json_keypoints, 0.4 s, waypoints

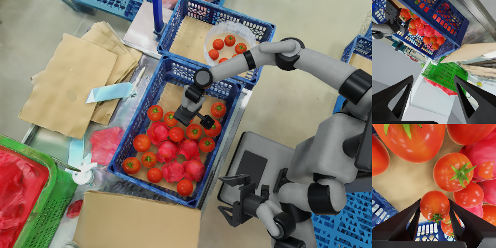R 498 26 293, 5 7 -100, 20 98 8, 57. L 279 266 552, 78 1 -63, -35 83 -43, 89. Camera 366 327 1448, 10 -23 -97, -92 -40 0
{"right": {"points": [491.8, 18.2, 412.6, 489.9, -11.2, 290.2, 505.3, 63.7, 295.9]}, "left": {"points": [185.6, 265.4, 627.2, 259.6, 311.6, 528.4, 298.3, 221.1, 575.1]}}

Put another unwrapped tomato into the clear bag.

{"right": {"points": [494.2, -19.4, 512.4, 485.9, -43.6, 389.5, 512.0, 25.3, 396.4]}}
